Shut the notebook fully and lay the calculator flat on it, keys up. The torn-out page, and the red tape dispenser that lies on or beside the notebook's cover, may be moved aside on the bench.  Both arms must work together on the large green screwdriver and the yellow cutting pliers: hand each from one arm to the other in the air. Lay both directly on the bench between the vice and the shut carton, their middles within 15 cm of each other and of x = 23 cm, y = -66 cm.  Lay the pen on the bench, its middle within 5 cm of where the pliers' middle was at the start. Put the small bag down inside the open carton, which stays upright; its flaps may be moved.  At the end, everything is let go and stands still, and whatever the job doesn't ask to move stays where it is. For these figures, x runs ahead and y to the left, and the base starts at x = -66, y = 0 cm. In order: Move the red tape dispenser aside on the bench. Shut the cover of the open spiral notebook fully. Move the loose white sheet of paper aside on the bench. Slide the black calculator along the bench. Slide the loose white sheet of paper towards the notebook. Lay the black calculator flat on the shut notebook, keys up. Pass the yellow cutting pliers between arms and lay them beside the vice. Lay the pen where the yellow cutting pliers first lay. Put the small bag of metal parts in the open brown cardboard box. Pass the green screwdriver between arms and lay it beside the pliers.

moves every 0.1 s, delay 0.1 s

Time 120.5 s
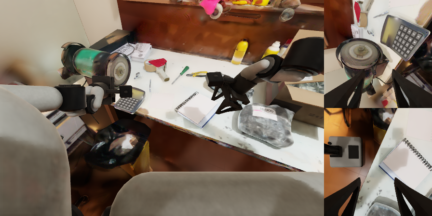C545 R551585337460591509502490600061e620518262 L449587366505553585496585447050e418515260

R536486508498514501500 L501532499
R536484508499514501500 L501519498
R532483506498514501500 L501506499
R532483507499514500500
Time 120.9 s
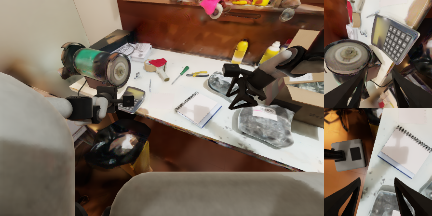C545 R563581338460591512519496598061e620512256 L449597365506554584497584446050e418519264

R521489505500509500500
R518492503499507501500 L499499501e496504497
R518491503499508501500 L499498501e496505497
R519490504499508500500
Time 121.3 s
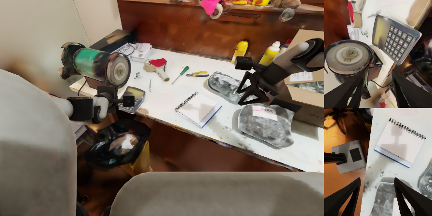C545 R570577339460591515530498595061e619509252 L450597366506553585496585448050e418520264

R515491503499506500500 L496500499
R513493502499505501500
R512494501499505500500
R511493502499505500500
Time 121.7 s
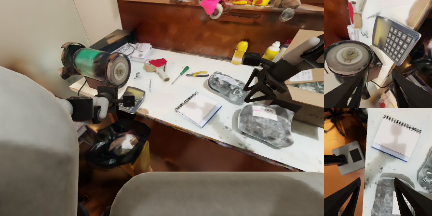C545 R575575340461591516536499593061e619507251 L450597365506553584496585447050e417521264

R510493502499505501500
R511493502499505501500 L501497501
R509495501500504500500 L501498501
R506496501 Le497504498
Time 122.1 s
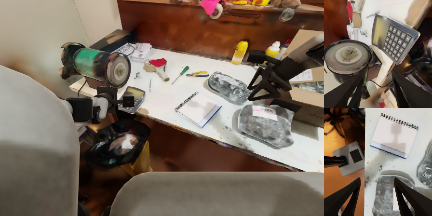C545 R577574340461591517540500592061e618506250 L449598365506553584496585447050e417521264

R504496501 Le497504498
R503497501 L500501498
R503497501 L499502498
R503498501 L500500500
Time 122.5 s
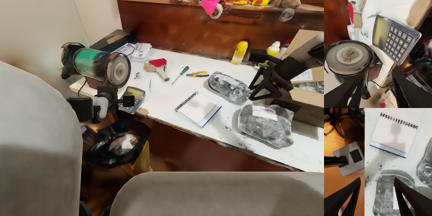C545 R578574340461591517540500591061e618506249 L450597366506553585496585447050e417522263

R502498502
R502498502
R501498501
L501498501
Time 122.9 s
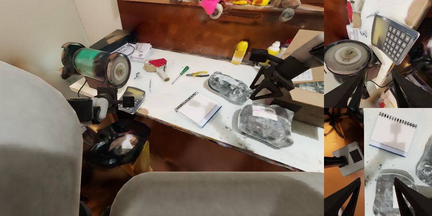C545 R579573340461591517542500591061e618506249 L449598365506554584496584447050e417522263

L501497501
L501498501
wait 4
L499508498507503499500
L498518496514505497500
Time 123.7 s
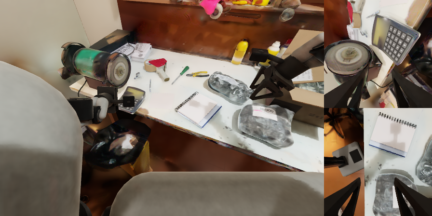C545 R579573341461591518542500591061e618506249 L450598366507552585495586449050e416524263

L495528492516506497500
L497529491515506497500
L500530487516507496500e478581465
L495541480517507497500e487597451
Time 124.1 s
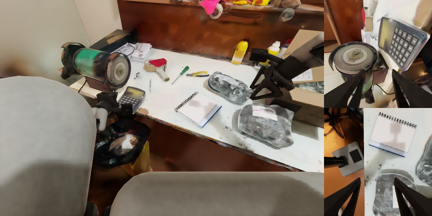C545 R579573341461591518542500591061e618506249 L449601368514532594496595468050e413537262

L497553475518509498500e502615439
L503560470520511498500e520628431
L502568472515508498500e533620438
L494574476507502499500e541599451
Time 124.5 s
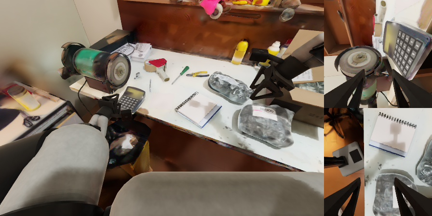C545 R579573340461591518542500591061e618506249 L450607369525511596495599490050e413560254

L492563484497496497500e533556474
L509519506499500496500
L505494522
L504497521e518518508
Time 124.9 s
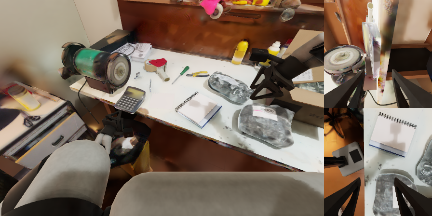C545 R579573341461591518542500591061e618506249 L448626365524509597497600491050e424586243

L508501515e520521502
L507503510
L502501507
L503498507
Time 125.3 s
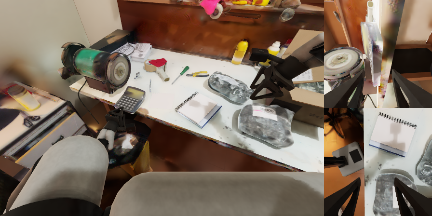C545 R579573341461591518542500591061e618506249 L450627371524509597498600491050e430592246

L503499507e515512500
L505502507e518515500
L503501507
L504502507
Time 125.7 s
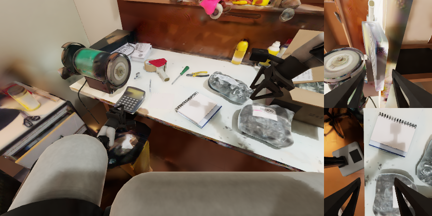C545 R579573341461591518542500591061e618506249 L450626374524509597497600492050e433595247

L503500506
L505498504e509506501
L505501501e509506498
L502501500499500499460
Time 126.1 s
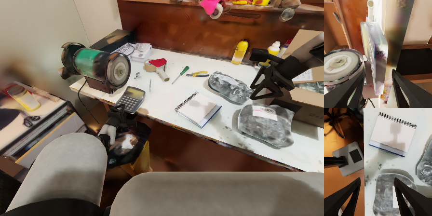C545 R579573341461591518542500591061e618506249 L451626376524509597497600492050e435596248

L501500499500500500460
L500500499500500500465
L501502499499500500482
L501502499499500500482
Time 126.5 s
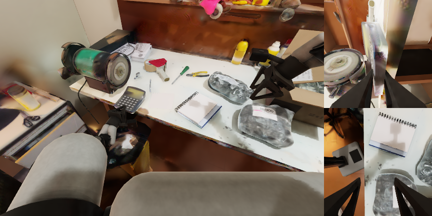C545 R579573341461591518542500591061e618506249 L451626376524508597498600492019e436597248

L501502499499500500483
L500502499
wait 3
L500496499
L500490500
L503485499
L504481499e504503492
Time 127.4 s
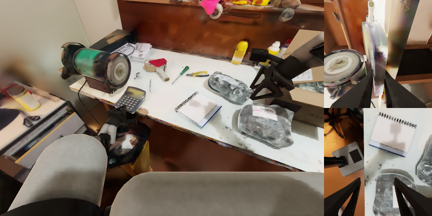C545 R579573341461591518542500591061e618506249 L452625375524510596497599490019e436597247

L511478496e507506489
L517476494503500499490
L523475493503500499490
L521473494503500499490
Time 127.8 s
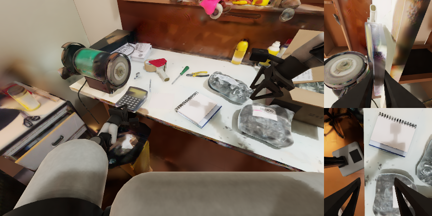C545 R579573341461591518542500591061e618506249 L456621372524513596496599488018e437598242

L514477498504501499490
L506484501504501499490
L501489503503500499490
L501489503503500499490
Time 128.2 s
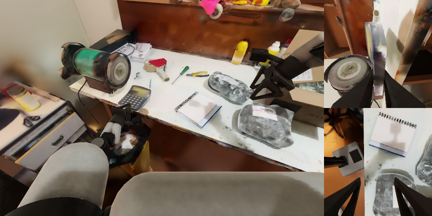C545 R579573341461591518542500591061e618506249 L460617371524512596497599488018e438599239

L501487503503500499490
L501487503503500499490
L502489503503500500490
L501492502
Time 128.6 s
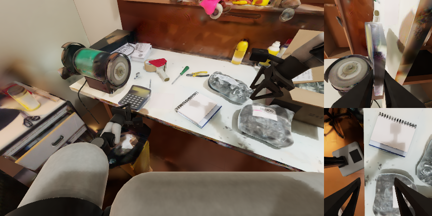C545 R579573341461591518542500591061e618506249 L460617371524512596497599489018e438599239

L501494501
L501496500
L500497500
hold
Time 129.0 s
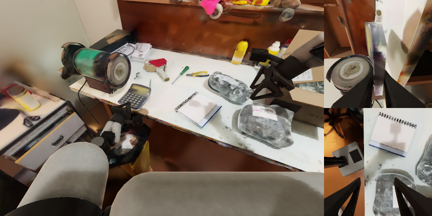C545 R579573341461591518542500591061e618506249 L460615371524511597497599490018e438599239

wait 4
L514496495499502500490
L528494490498504500490
L535496487497506500490
L532499487496505501490
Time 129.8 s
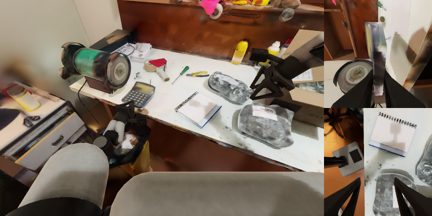C545 R579573341461591518542500591061e618506249 L467611369527509596497600492018e439599238

L532500487496505502490
L533499487496506501490
L531498487497504501490
L531498487497504502490
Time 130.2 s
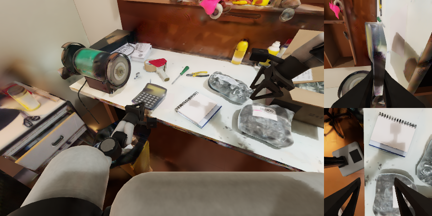C545 R579573341461591518542500591061e618506249 L480609365534512593495599489018e440600236

L532498487497504501490
L531499487497504501490
L533498487497504501490
L532496488497504500490
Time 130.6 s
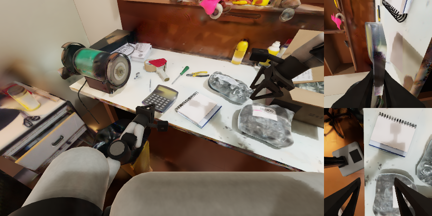C545 R579573341461591518542500591061e618506249 L494608360539515591493599487018e441600235

L530496488498504500490e501499502
L532496488498504501490e501499503
L532496488498504501490
L530495489498505501490
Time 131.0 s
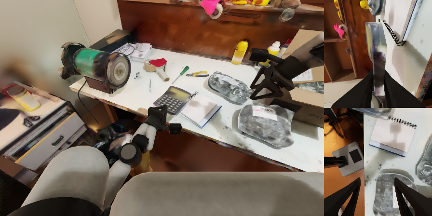C545 R579573341461591518542500591061e618506249 L507605355544516588492599486018e443601235

L531495489498505501490
L529494490499505501490
L518496494499503500490e499498506
L514498496499502500490e497497508
